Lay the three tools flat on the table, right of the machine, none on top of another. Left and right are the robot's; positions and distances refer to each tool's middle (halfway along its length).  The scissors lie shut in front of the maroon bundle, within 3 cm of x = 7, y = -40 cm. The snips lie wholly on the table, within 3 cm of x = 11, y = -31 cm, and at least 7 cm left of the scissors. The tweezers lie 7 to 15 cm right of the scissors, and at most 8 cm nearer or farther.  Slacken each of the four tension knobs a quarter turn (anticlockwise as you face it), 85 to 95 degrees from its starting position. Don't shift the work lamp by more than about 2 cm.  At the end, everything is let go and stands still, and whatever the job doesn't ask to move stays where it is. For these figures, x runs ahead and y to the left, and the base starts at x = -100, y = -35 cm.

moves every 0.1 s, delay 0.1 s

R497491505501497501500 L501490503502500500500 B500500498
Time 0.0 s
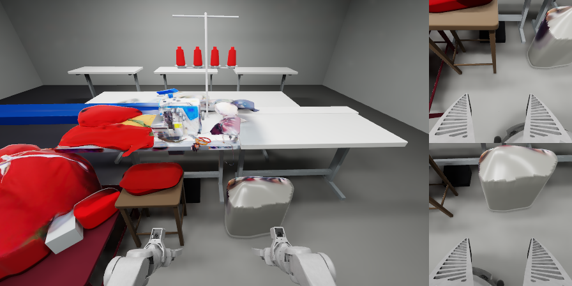C533 R561712351500586550600499500119e552608232 L448711351502585553600498499118e436608230 E500533

R494482510503494501500 L503481506505500500500
R488468517505490502484 L505468510508500500486
R485460520506487502484 L506457513510501500486
R486455522506486502482 L507451515512501500483
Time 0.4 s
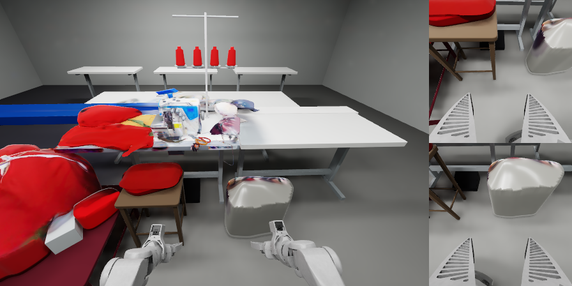C533 R557703356493583555599502511105e557609232 L449701355503580560600497499107e436607227 E500533

R485453524506485502489 L507449515513501500490
R485451527507484502483 L507449515513501500484
R485451527508484502489 L506449516512500500489
R485451527508485502483 L506448516512500500484
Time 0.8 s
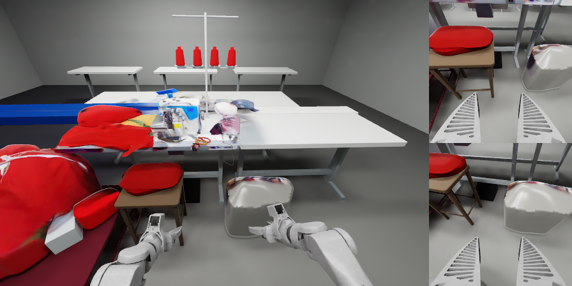C533 R551684365477578559595504532080e569609236 L452680362504568573600497497083e437606219 E500533

R484450528508485503489 L507447516513501500489
R483449528508485503483 L506448516513501501484
R484448529508485502488 L506448516513500501489
R484449528508485502484 L506450516512500500485
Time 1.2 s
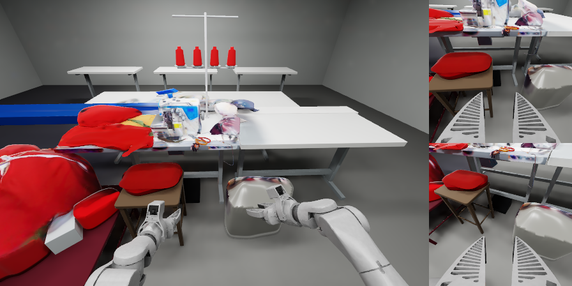C533 R544665375461570559585504552054e580607244 L454659369504554584600498496060e437605215 E500533

R486451527508485502490 L506452515512501500490
R488459523507488501488 L505459513510501500489
R491466520506490501493 L504466510508500500494
R492476514504493501495 L503476507506500500495
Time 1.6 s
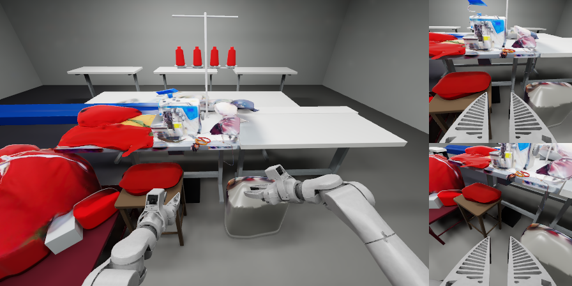C533 R538648384448564557574500567035e588603255 L456641374505541591600499495042e437604214 E500533

R496482510503495501500 L502483505504500500500
R496490504501497501500 L501491502
R498496502 L501495501
R497499500 L500498500
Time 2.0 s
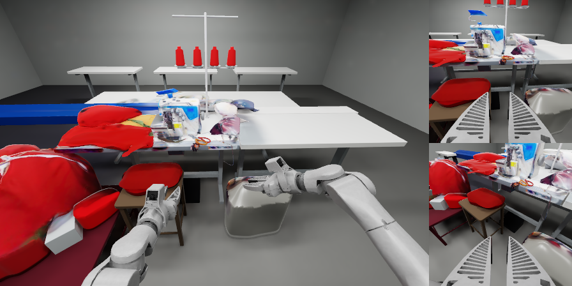C533 R537642387444561556570499571031e591601259 L457636376505537593600499495039e437604214 E500533

R498500499 L500498500
L500498501
L500498500
hold
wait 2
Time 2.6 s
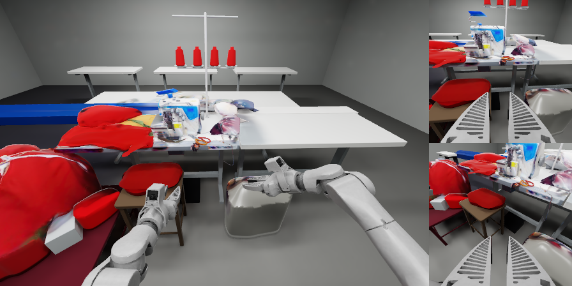C533 R536642387444561556570499571031e590601260 L457636376505537593600499495039e437604214 E500533

hold
B505500500
B510501500
B515501500
B518502501
B520502501
B521503501
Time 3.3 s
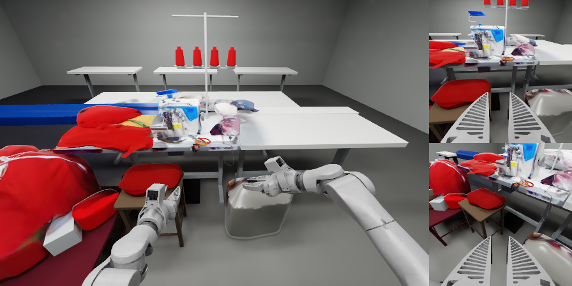C533 R536642388444561556570499571031e590601260 L457636377505537593600499495039e437604214 E500533

B521503500
B521503500
B521503501
B521503501
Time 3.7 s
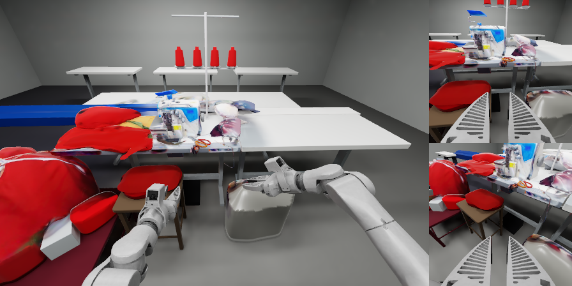C533 R537643388444561555570499572031e592602261 L458637376504537593600499496039e439605214 E500533

B521503501
B521503501
B521503501
B521503501
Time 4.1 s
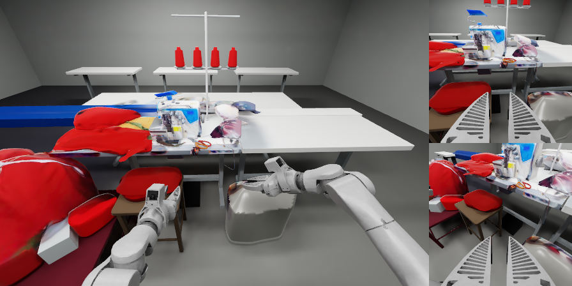C533 R534640387444561556570499571031e588599259 L455633376505537593600499495039e435602213 E500533

B521503501
B521503501
B521503501
B521503501
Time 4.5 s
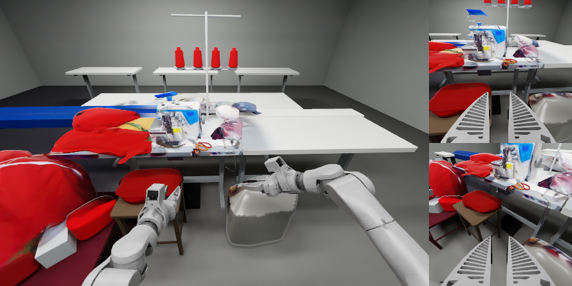C533 R534645390444561555570499572031e589604262 L455639378504537593600499496039e436607216 E500533

B521503501
B521503501
B521503502
B522503501
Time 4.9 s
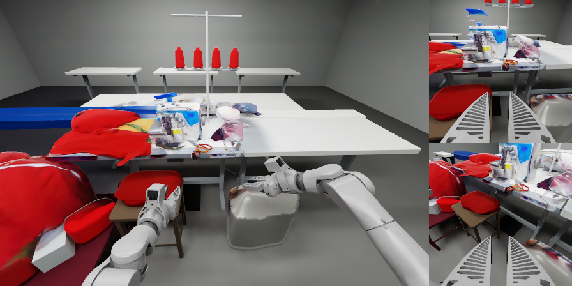C533 R537643385444561556570499571031e591602257 L459637374505537593600499495039e438605212 E500533

B522503501
B522503501
B521503501
B521503502
